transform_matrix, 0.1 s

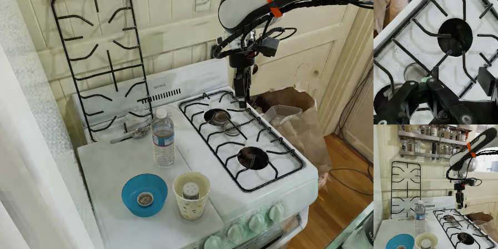R 491 -8 146, -32 6 -95, -53 81 23, 55. Camera 31 548 681, 60 -44 -67, -59 -81 0
matrix: -0.783 -0.534 -0.320 0.491 -0.578 0.814 0.057 -0.008 0.230 0.230 -0.946 0.146; gripper: 0.055

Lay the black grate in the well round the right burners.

done
